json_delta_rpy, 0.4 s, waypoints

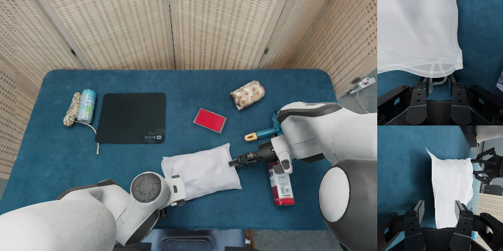R 388 -169 49, -23 83 -50, -14 48 86, 49. L 253 97 21, -1 0 -100, -96 -27 1, 28. Camera 199 -6 854, 39 2 -92, 4 -100 -1

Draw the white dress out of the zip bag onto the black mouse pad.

{"right": {"position": {"x": -3.3, "y": 12.0, "z": 0.1}, "rotation": {"roll": 0.0, "pitch": 0.2, "yaw": 0.0}}, "left": {"position": {"x": 0.0, "y": 0.1, "z": 0.3}, "grip": 0.00}}
